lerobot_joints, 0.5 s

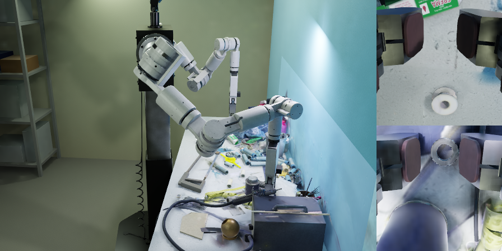R joints 140 -59 48 69 -131 98 44, 482 -465 8, 1 -1 -100, -42 -91 0, 41. L joints -127 -96 140 -107 -33 132 -59, 439 206 156, 0 0 -100, -20 -98 0, 38. Torso joints 362. Base. Camera 5 -1866 884, 8 94 -34, 100 -8 0
{"right_j1.pos": 140.3, "right_j2.pos": -59.3, "right_j3.pos": 48.2, "right_j4.pos": 69.5, "right_j5.pos": -130.6, "right_j6.pos": 97.8, "right_j7.pos": 43.9, "right_grip.pos": 41, "left_j1.pos": -126.6, "left_j2.pos": -95.8, "left_j3.pos": 139.8, "left_j4.pos": -107.5, "left_j5.pos": -33.3, "left_j6.pos": 131.7, "left_j7.pos": -59.2, "left_grip.pos": 37, "t1.pos": 361.8, "forward.pos": 0.0, "left.pos": 0.0, "turn_left.pos": 0.0}

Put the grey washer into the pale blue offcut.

{"right_j1.pos": 140.6, "right_j2.pos": -59.6, "right_j3.pos": 48.1, "right_j4.pos": 68.7, "right_j5.pos": -130.4, "right_j6.pos": 97.9, "right_j7.pos": 43.9, "right_grip.pos": 35, "left_j1.pos": -126.6, "left_j2.pos": -95.8, "left_j3.pos": 139.8, "left_j4.pos": -107.5, "left_j5.pos": -33.3, "left_j6.pos": 131.7, "left_j7.pos": -59.2, "left_grip.pos": 37, "t1.pos": 361.8, "forward.pos": 0.0, "left.pos": 0.0, "turn_left.pos": 0.0}
